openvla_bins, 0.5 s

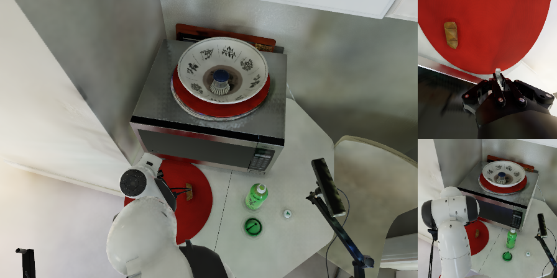R -240 155 956, -14 13 98, -94 31 -17, 11. Camera 1028, 0 -49 -87

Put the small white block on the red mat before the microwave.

127 151 163 128 126 127 0
